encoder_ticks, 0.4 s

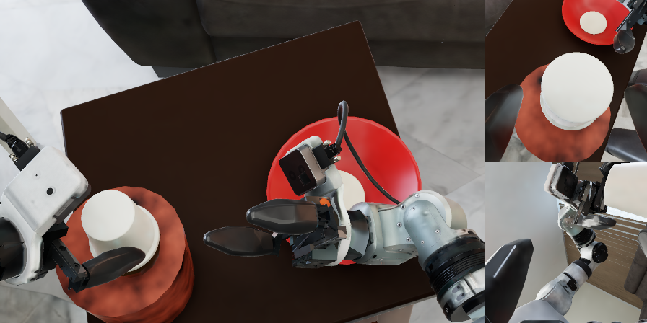R joints -28 -14 7 30 76 69 66, 258 7 937, 13 84 53, 19 50 -85, 78. L joints -52 71 -23 -14 -45 62 -57, 296 120 949, 29 -64 -71, -91 -42 2, 78. Camera 4 1 1607, 43 -2 -90, -27 -96 -10
1730,1892,2125,2388,2917,2833,2800,78,1451,2850,1792,1883,1540,2753,1400,78

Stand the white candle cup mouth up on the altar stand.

1730,1892,2125,2388,2917,2833,2800,78,1470,2836,1789,1873,1545,2741,1420,78
